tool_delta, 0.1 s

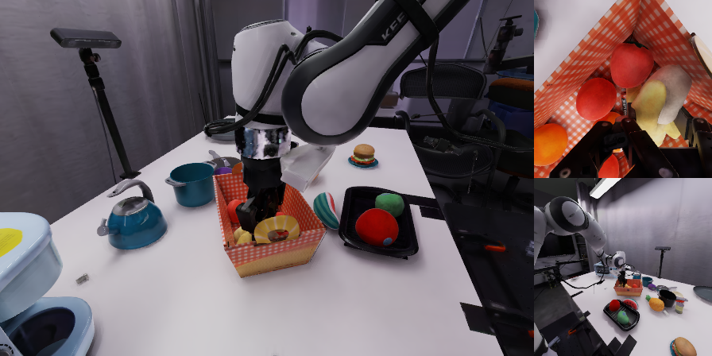R -9 334 394, -1 100 0, -49 0 -87, 47. Camera 401, -1 48 88, 100 1 0

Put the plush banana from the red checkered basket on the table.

R498499477501500500460
